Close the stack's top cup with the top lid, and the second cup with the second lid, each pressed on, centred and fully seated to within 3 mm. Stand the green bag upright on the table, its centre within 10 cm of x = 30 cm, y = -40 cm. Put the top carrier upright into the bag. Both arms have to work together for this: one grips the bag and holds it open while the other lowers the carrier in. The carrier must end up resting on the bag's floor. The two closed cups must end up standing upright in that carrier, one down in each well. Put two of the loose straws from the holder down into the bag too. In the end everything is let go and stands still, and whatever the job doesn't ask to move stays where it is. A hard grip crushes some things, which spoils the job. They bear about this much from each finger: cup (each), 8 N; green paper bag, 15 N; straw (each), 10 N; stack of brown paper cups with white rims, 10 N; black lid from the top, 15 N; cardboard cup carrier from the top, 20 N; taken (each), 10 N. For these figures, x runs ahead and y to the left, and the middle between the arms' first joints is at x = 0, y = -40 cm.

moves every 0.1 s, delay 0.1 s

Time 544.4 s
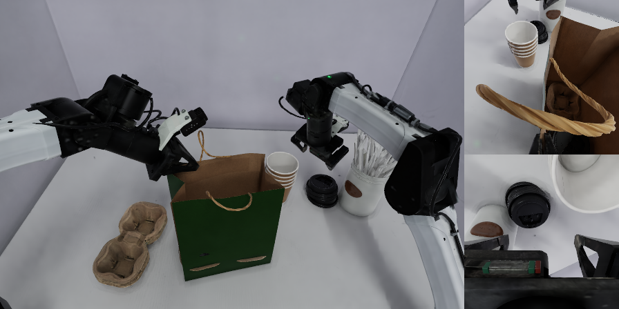C541 R561633400524594524434497575087 L482604360572564527537497407002

R500498500
R499497499
R498497499
R498498499
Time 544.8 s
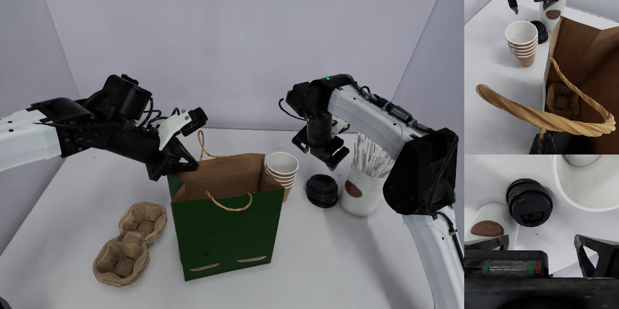C541 R562634400526593524435498576087 L482604360572564527537497407002

R498498499
R498497499
R498498499
R498498499
R499498499
R499498500
R500498500
R500498500
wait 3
R503512500497500499500
R507524500495501498500
R512532501493502497500
R516540500490503496500
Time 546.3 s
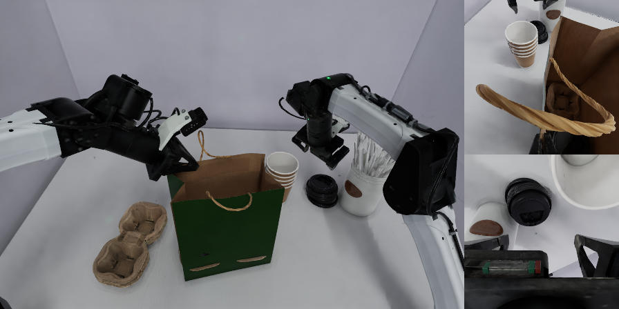C541 R562633401526593525435498576087 L482604360572564527537497407002

R519545500489504496500
R520546498489504496500
R517541496490503496500
R513536494491502497500
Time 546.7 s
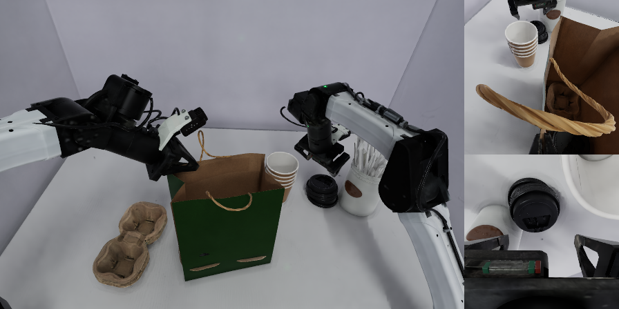C541 R566642401529594518438505578087 L482604360572564527537497407002

R509531495492501497500
R507530494492501497500
R507529494493501497500
R507527494493501498500
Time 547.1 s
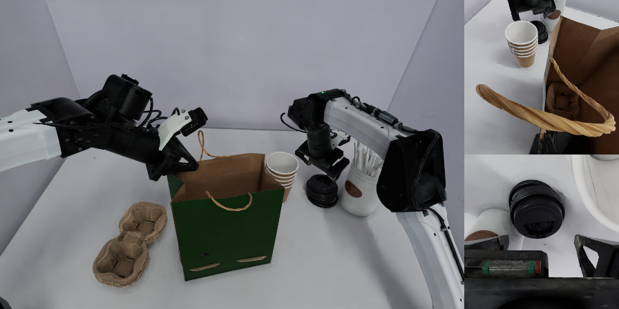C541 R567647401531594515439508578087 L482604360572564527537497407002

R507526494493501498500
R507526494493501498500
R507528493492501497500
R507526493493501498500
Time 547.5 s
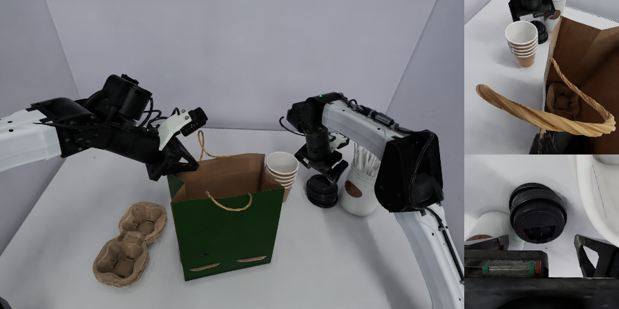C541 R567649401532594513439510578087 L482604360572564527537497407002

R507523494494501498500
R506518494495501498500
R506516495495501499500
R506516494495501498500
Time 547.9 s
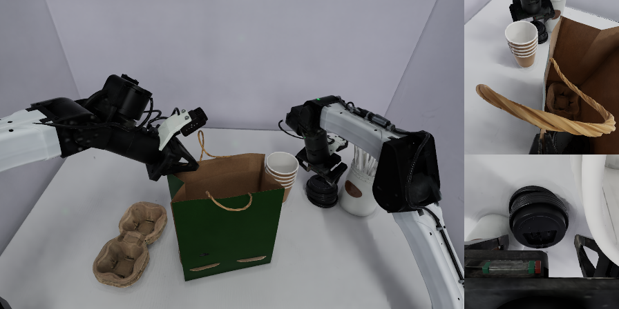C541 R567651401532594512439511578087 L482604360572564527537497407002

R506516494495500498500
R506515494495501499500
R505512496496500499500
R502506499
hold
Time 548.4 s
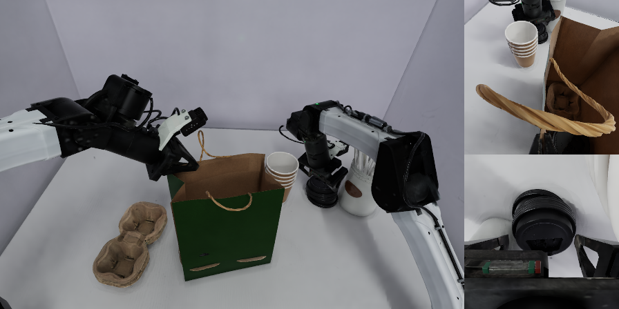C541 R569655400534594507440516578087 L482604360572564527537497407002

R498499499
R498498500
R498498499
R498497500
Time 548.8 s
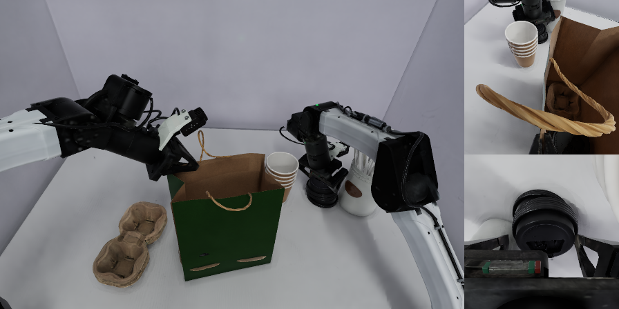C541 R570656399534594507440516578087 L482604360572564527537497407002

R498497500
R498497500
R498497500
R498497500
R499497500
R499497500
R500497501
R499497500
R500497501
R500497500
R500497501
R500497501
R500497501501500500494
R500497501501500500494
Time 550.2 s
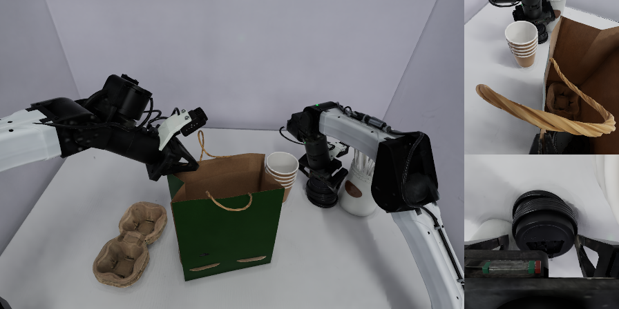C541 R569656399534594507439516578087 L482604360572564527537497407002

R500497500501500500495
R500497500
R500498501
R500497501
R500497501
R500497501
R500497501
R500498501
hold
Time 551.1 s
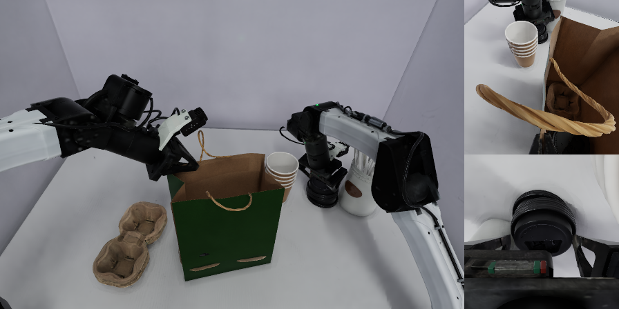C541 R569656399534594507439516578082 L482604360572564527537497407002

hold
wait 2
R500500500500501500493
R501500500500501500493
R501500500500501500495
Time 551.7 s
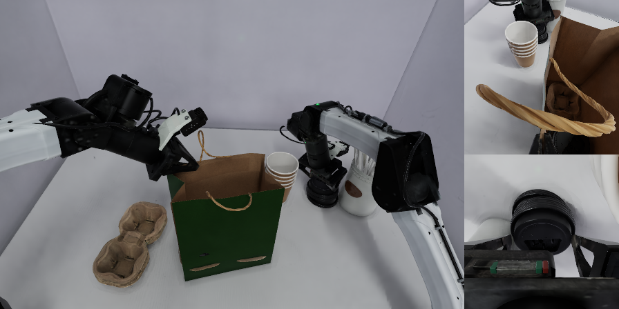C541 R569656400534594507439516578078 L482604360572564527537497407002

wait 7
R499495501
R498490502502500501500
R498485504503499501500
R498484504503499501500
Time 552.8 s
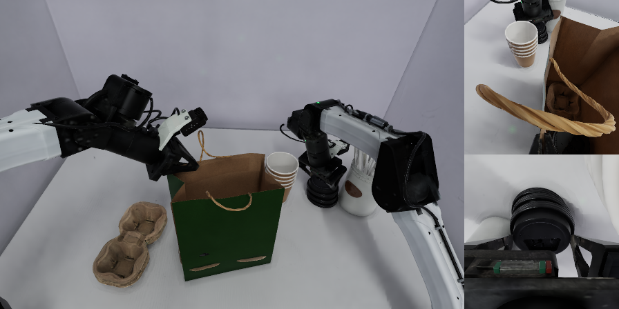C541 R569654400533594508440515578077 L482604360572564527537497407002

R496477504505499502500
R494470505506499503500
R490463502508497504500
R486459501509496504500
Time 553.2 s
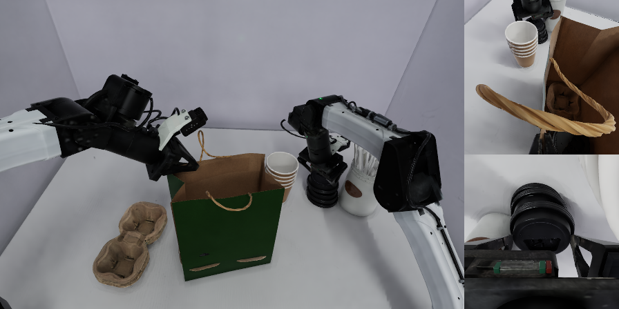C541 R569650401532594511440511579077 L482604360572564527537497407002

R482455498510495505500
R479454496510495505500
R483452494510495505500
R488449493511495505500
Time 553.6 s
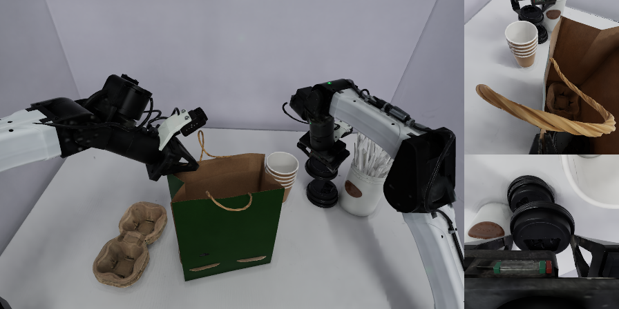C541 R565636401527594522437499578077 L482604360572564527537497407002

R487455494509488504500
R485463494506481501500
R480481495501474498500
R476498497497469495500
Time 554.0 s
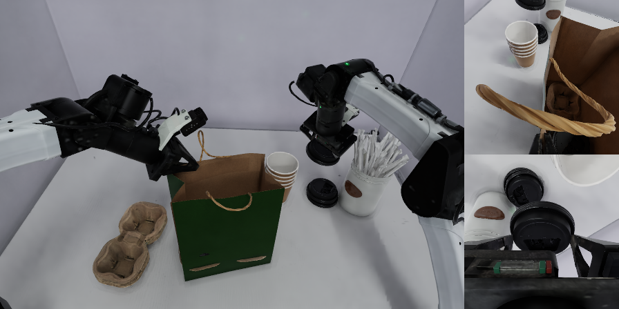C541 R562620399520592534431488572077 L482604360572564527537497407002

R474507499496467494500
R473507500496466495500
R473506500496466495500
R473502500497466496500
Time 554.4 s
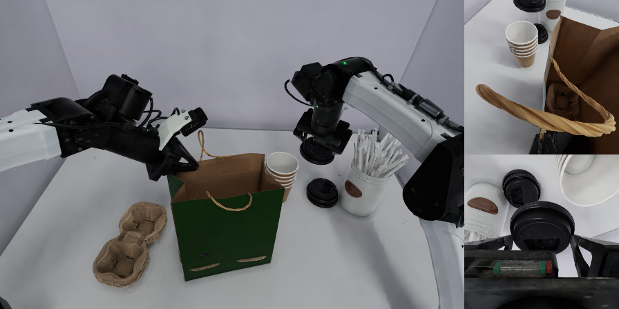C541 R557620398516592536414495551077 L482604360572564527537497407002

R473500500498466497500
R472499501499465498500
R471498501499465499500
R471498500499465500500
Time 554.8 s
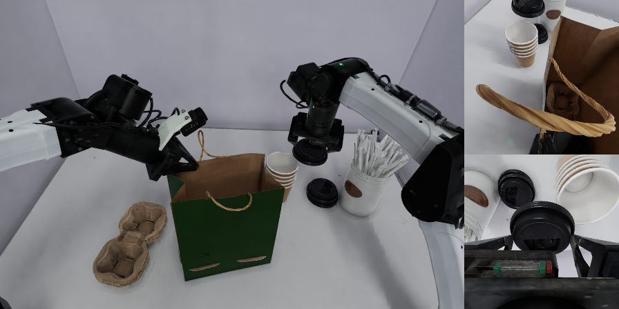C541 R552620397510593535403500526077 L482604360572564527537497407002

R471497499499465501500
R470496499499465501500
R470495499500464502500
R469494500500464503500
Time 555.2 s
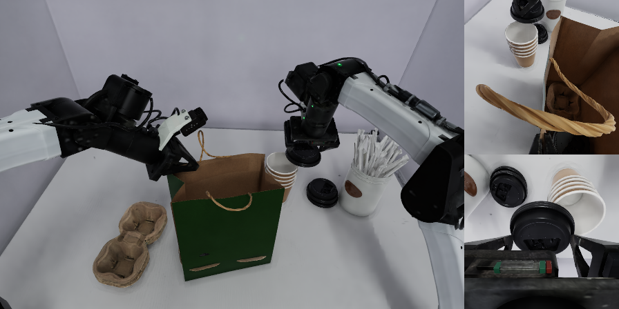C541 R547620396501594533400502497077 L482604360572564527537497407002

R469497499499464503500
R469497500499465503500
R474503499499473502500
R479516499497479500500
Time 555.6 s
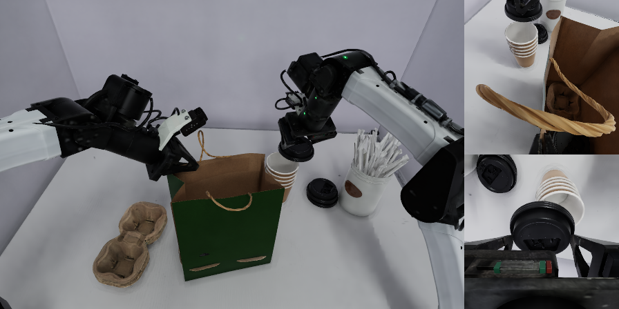C541 R542615396490594533405500470077 L482604360572564527537497407002

R482527499495484499500
R484530500495487499500
R484533500495488499500
R484535501495489499500
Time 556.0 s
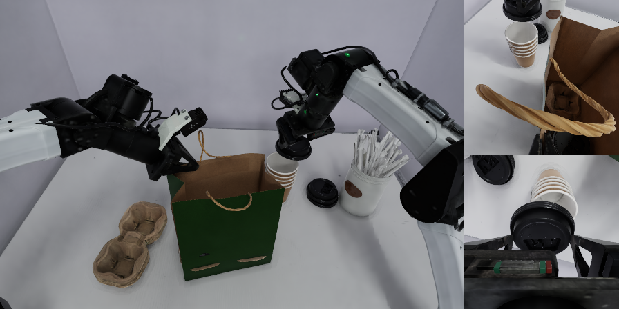C541 R540614395487594532409501459077 L482604360572564527537497407002

R483531503497490500500
R484524504498491501500
R484522505498493502500
R485518504499494502500
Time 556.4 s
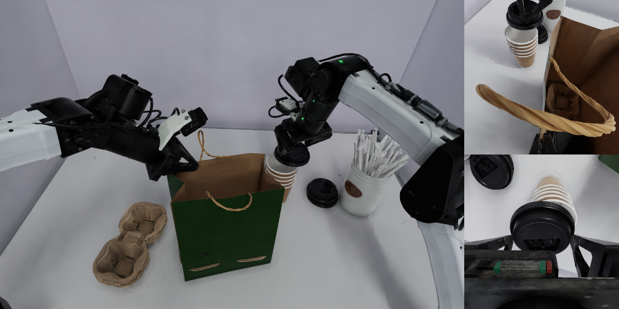C541 R540618394487595528411501455077 L482604360572564527537497407002

R486518504499495502500
R487518504498495502500
R487516504499495502500
R488514504499496501500
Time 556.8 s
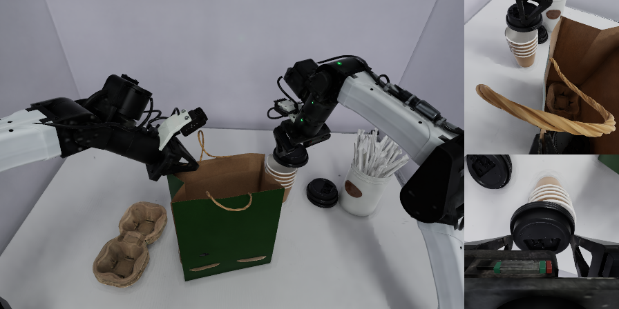C541 R539619394485595528412500453077 L482604360572564527537497407002

R491514503499497500500
R495513501
R499508501
R502501500
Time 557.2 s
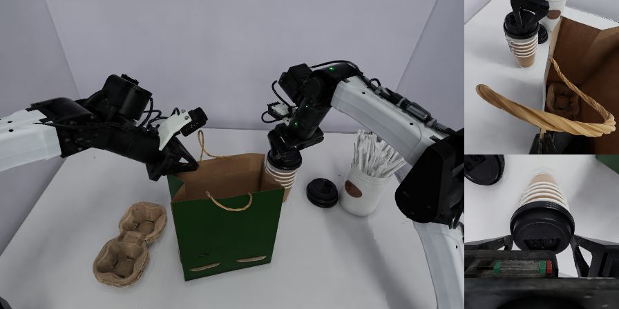C541 R536623395484595527413499450077 L482604360572564527537497407002

R502498501
R502498500
R502498500
R502498500
R502498500
R502498500
R502498500
R502498500
R502498500
R502498500
R501498500
R501498500
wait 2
R500498500
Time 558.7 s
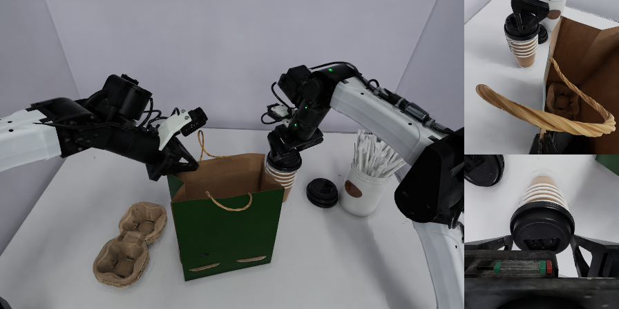C541 R536624395484595526414499450077 L482604360572564527537497407002

R499498500
R499498500
R498500502502500500500
R497502504504500500500
R498502504504500500500
R499502504503501500500
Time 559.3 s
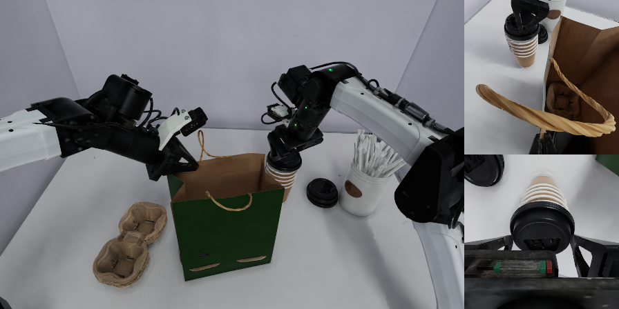C541 R536624395484595526414499450077 L482604360572564527537497407002

R499499502
R499497502503501500500
R500497502503500500500
R500497502503500500500
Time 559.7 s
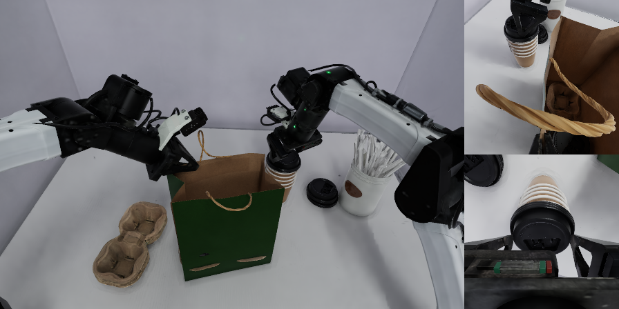C541 R536625395484595527413499450077 L482604360572564527537497407002

R500497501
R500496500
R500494499
R499494499
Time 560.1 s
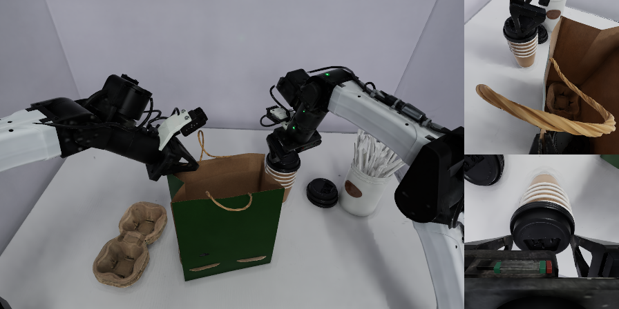C541 R536626396485595528413500450077 L482604360572564527537497407002

R499494498
R499496499
hold
hold
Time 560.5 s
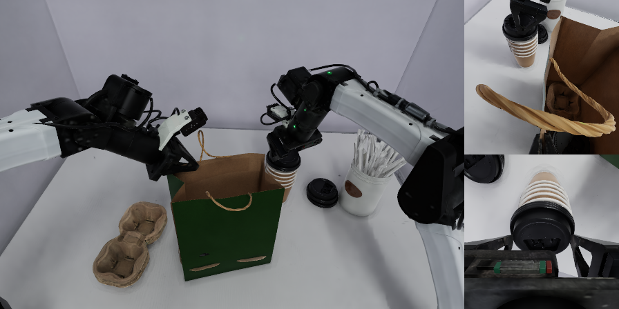C541 R535624396484594529413501450077 L482604360572564527537497407002

hold
R500505499
R500508498
R500511499
R499511500
R499510500
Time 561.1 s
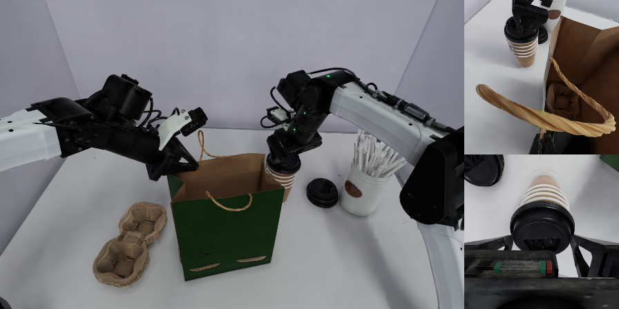C541 R536626395484594529413501450077 L482604360572564527537497407002

R500512498
R501512497
R502515497
R502517496
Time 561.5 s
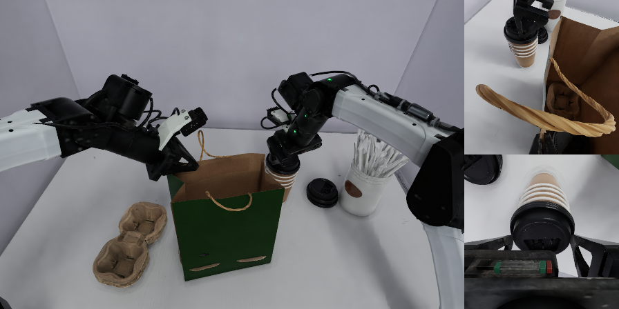C541 R535627395483593531413501450077 L482604360572564527537497407002

R503520495497500498500
R503519495497501498500
R503519495496500497500
R502517495496500497500
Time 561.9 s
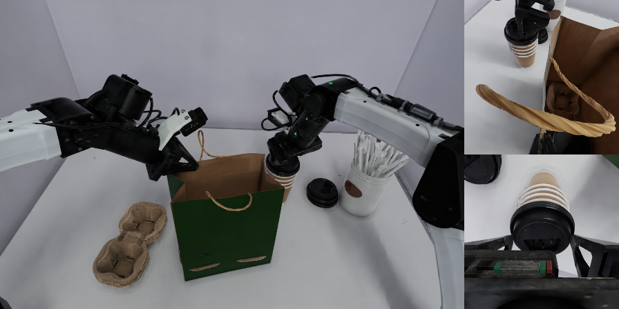C541 R536628395482593533413501450077 L482604360572564527537497407002

R502515495496500498500
R502515496496500498500
R502515496496500498500
R502515496495500498500
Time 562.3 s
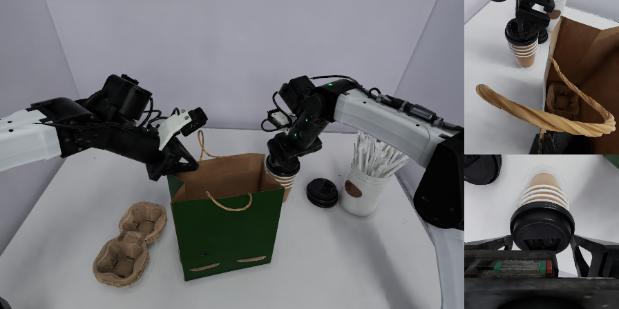C541 R536628395482593533413501450077 L482604360572564527537497407002

R502515495495500498500
R502514495495500498500
R502514495495500498500
R500510501495500498500
R497507506495500498500
R497501506496500498500
R498497505497500498500
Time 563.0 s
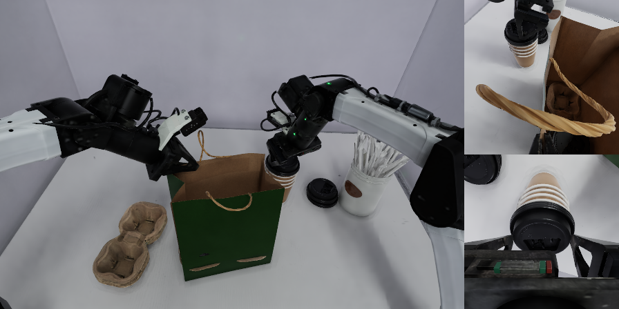C541 R535628396483593532413501450077 L482604360572564527537497407002

R499493503
R498488503
R498483505
R498478505
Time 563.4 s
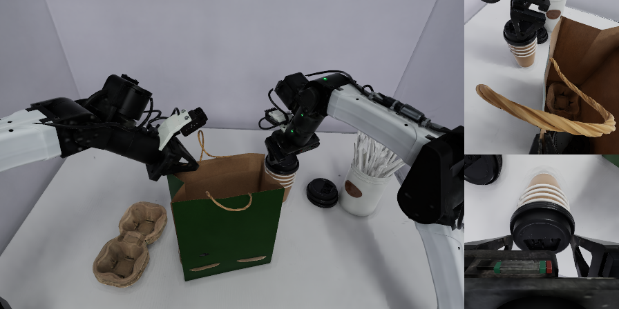C541 R535628396485595529413501450077 L482604360572564527537497407002

R497474505
R496471506502500502500
R497466505505500503500
R497462504507500505500
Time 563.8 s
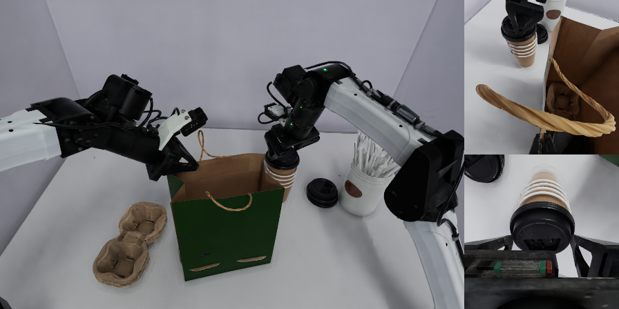C541 R534623397485595528414501450077 L482604360572564527537497407002

R501459499508500505500
R501450498510500507500
R503438495513500508500
R506427491515500510500
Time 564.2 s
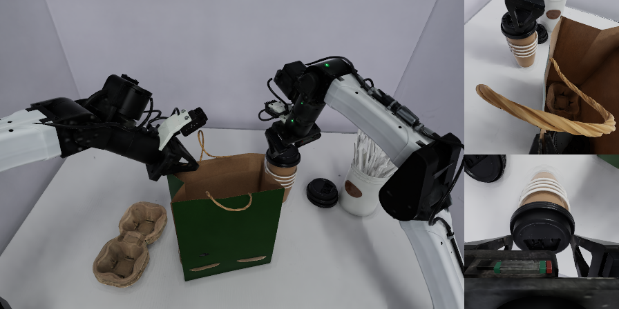C541 R535622396486595526414501450077 L482604360572564527537497407002

R505431492515500510500
R504443494513500508500
R500460499510500507500
R497475504507500505500
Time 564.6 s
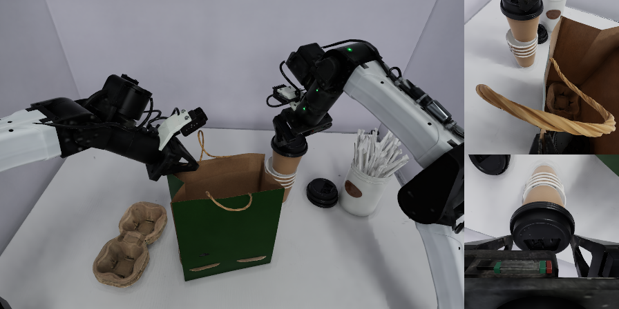C541 R537609393482593533413501450077 L482604360572564527537497407002

R497479505506500504500
R497479505507500505500
R497480505506500504500
R497484504505500504500
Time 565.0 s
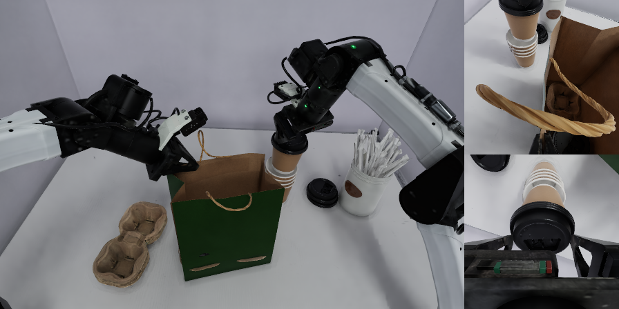C541 R537607393481592535413501450077 L482604360572564527537497407002

R498485503505501503500
R499488502503501502500
R500491501503500502500
R500492500
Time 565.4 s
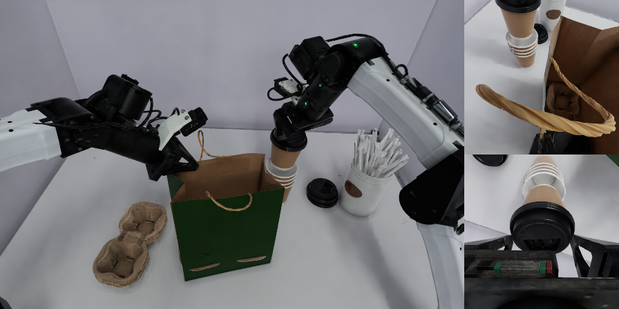C541 R536605394479590538413501450077 L482604360572564527537497407002

R501499498
R501503499
R501506500
R500507500
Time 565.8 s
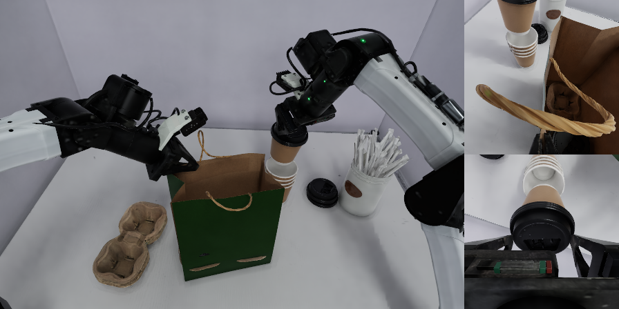C541 R536602394477589540413500450077 L482604360572564527537497407002

R500507500
R500506500
R500504501
R500503501
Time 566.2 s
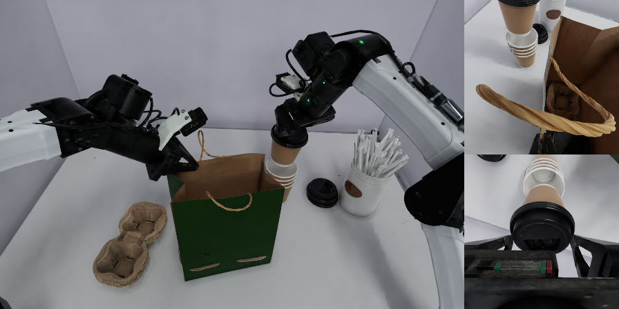C541 R536603394478589539413500450077 L482604360572564527537497407002

R500502501
R500502501
R500502501
R500502501
R500502501
R502489494502498501500
R504476487504496502500
R506463480507493503500
R505460481507494504500
R506451477509493506500
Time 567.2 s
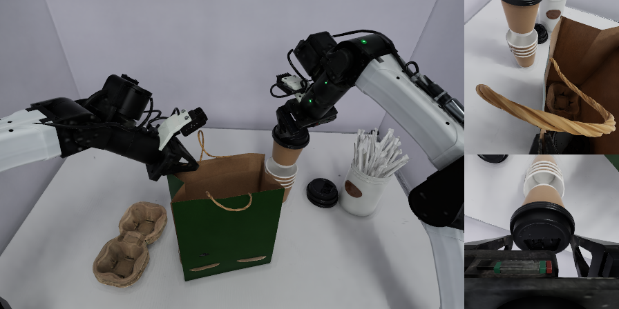C541 R537601392477589540414501448077 L482604360572564527537497407002

R505451476509492506500
R505453473509491505500
R504463478506492504500
R501466472505491503500
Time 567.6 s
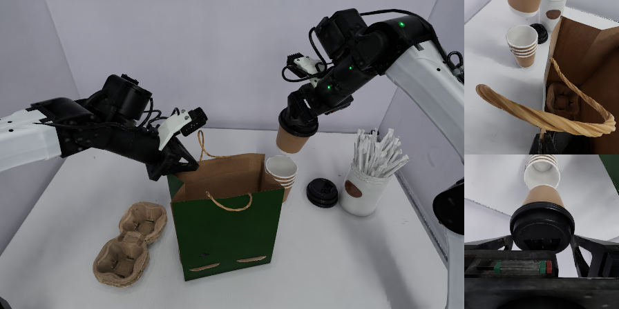C541 R539587387470583547417502444077 L482604360572564527537497407002

R498468467504490503500
R497463461505489504500
R497464465505491504500
R496465460505491504500
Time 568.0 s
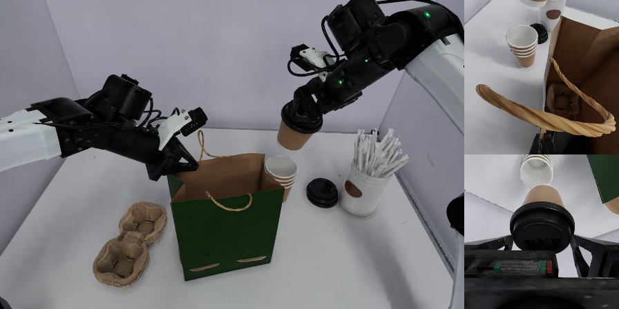C541 R538581381465581547422502438077 L482604360572564527537497407002

R492469458504491504500
R488473453503490503500
R491480461501491502500
R490484461501490502500
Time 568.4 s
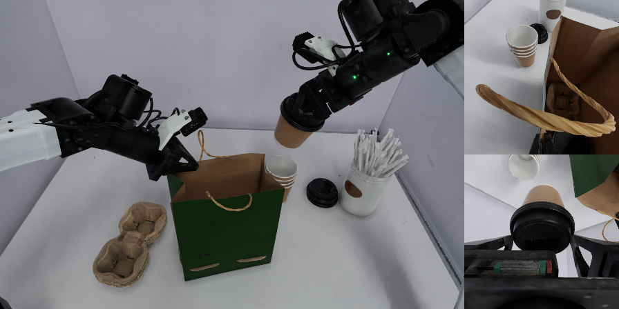C541 R535572370458578547427503431077 L482604360572564527537497407002

R487487461501489501500
R481486457502487502500
R473489456503481501500
R470495461504478500500
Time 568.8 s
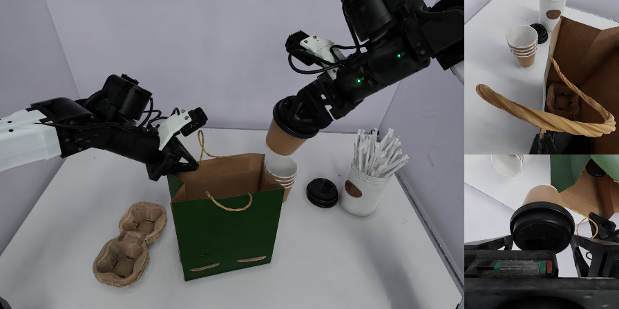C541 R530569360452576544435503424077 L482604360572564527537497407002

R478499475503483500500
R475505482503480499500
R472505486504478500500
R469510488505474499500
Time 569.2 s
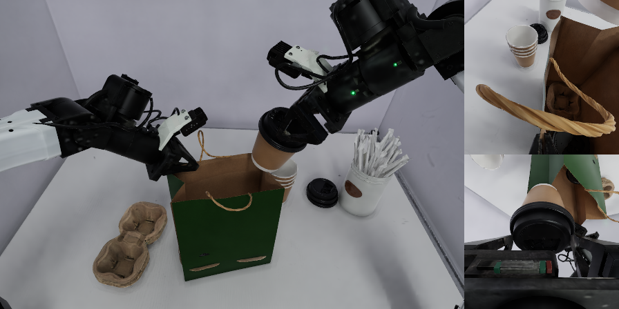C541 R523570352447577536449505414077 L482604360572564527537497407002

R465519490503471497500
R468530496502469494500
R470537500500469493500
R473540502500469492500
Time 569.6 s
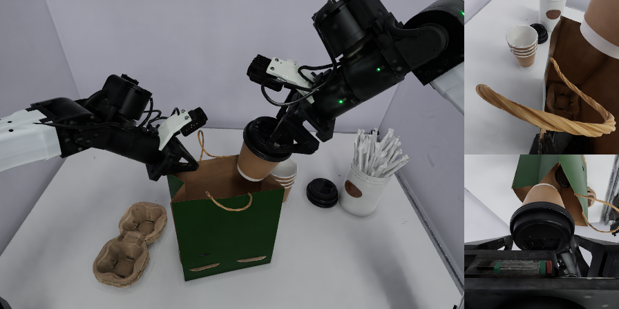C541 R516575350442578525472509404077 L482604360572564527537497407002

R477540500500469491500
R481542499500471490500
R484543498500473488500
R491532495499480491500
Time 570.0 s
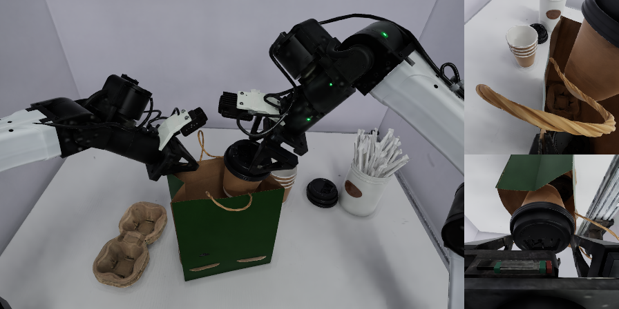C541 R508588351446584509500511401077 L482604360572564527537497407002

R493533493499482490500 L500501502499500500500
R495536491498484488500 L499501504498500500500
R495533491498486489500 L499501505
R495542489497489485500 L499501507496500499500
